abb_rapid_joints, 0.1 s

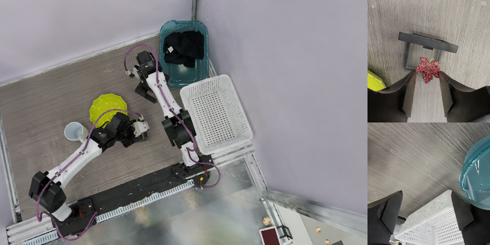R joints 5 113 104 -74 -5 -34, 376 -272 131, 11 11 -99, 64 -77 -1, 86. L joints -55 117 89 -37 16 27, 237 -87 57, 1 -49 -87, -100 -7 3, 42. Camera 9 -263 1107, 19 -7 -98, -35 -94 0
T_ROB_R: MoveAbsJ [5.2,113.4,103.9,-73.6,-5.4,-34.0], vmax, fine, tool0;
T_ROB_R: g_MoveTo 85.8;
T_ROB_L: MoveAbsJ [-55.4,116.8,88.5,-36.6,15.9,27.0], vmax, fine, tool0;
T_ROB_L: g_MoveTo 41.5;

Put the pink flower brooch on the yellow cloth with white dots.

T_ROB_R: g_MoveTo 86.4;
T_ROB_L: MoveAbsJ [-54.9,114.9,90.0,-38.5,16.1,27.6], vmax, fine, tool0;
T_ROB_L: g_MoveTo 34.6;
